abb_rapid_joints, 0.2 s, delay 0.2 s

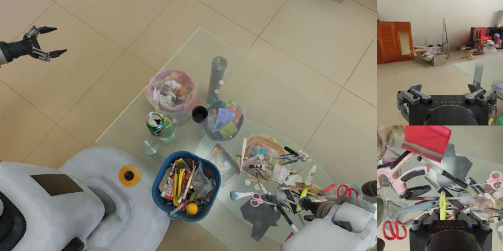R joints -112 -46 21 65 -75 34 44, 504 -579 77, 17 5 -98, -22 97 1, 27. L joints 87 -59 -84 -111 -26 34 62, 421 446 165, 89 -37 -27, -39 -92 0, 102. Camera 260 -276 1001, 22 18 -96, 63 -78 0
T_ROB_R: MoveAbsJ [-111.8,-46.4,21.1,64.6,-75.1,33.7,43.7], vmax, fine, tool0;
T_ROB_R: g_MoveTo 26.6;
T_ROB_L: MoveAbsJ [87.3,-59.2,-84.4,-110.9,-25.8,34.0,61.7], vmax, fine, tool0;
T_ROB_L: g_MoveTo 101.8;

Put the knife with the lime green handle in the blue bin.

T_ROB_R: MoveAbsJ [-113.4,-46.1,21.8,62.8,-75.8,33.8,44.3], vmax, fine, tool0;
T_ROB_R: g_MoveTo 27.3;
